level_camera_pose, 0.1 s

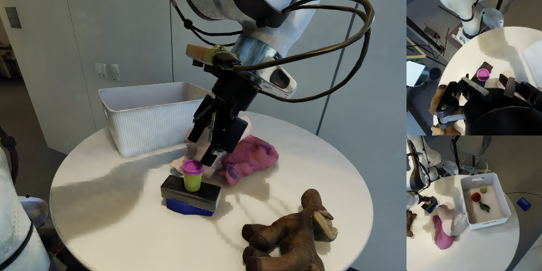R -6 207 342, -48 87 -16, -31 0 95, 87. Camera 353, 1 44 90, 100 -3 0
R498552336452587484469500595087

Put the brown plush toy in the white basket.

R514542330466593487464500593087
